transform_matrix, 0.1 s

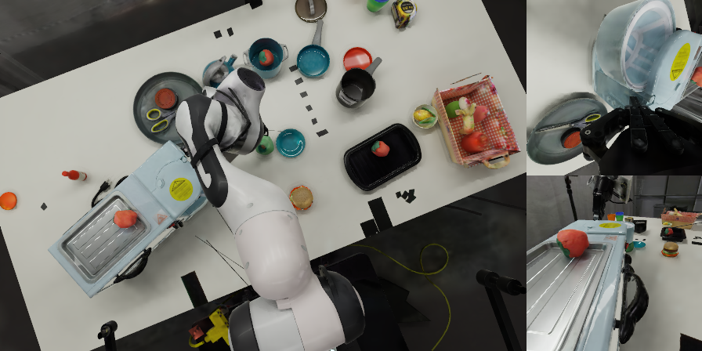R 681 81 191, -9 63 -77, -37 69 62, 1. Camera 462 -56 1141, 8 -3 -100, -39 -92 0
matrix: -0.923 -0.374 -0.094 0.681 -0.345 0.692 0.634 0.081 -0.172 0.618 -0.767 0.191; gripper: 0.001

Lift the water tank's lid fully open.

matrix: -0.924 -0.371 -0.088 0.670 -0.341 0.701 0.627 0.086 -0.171 0.609 -0.774 0.205; gripper: 0.000
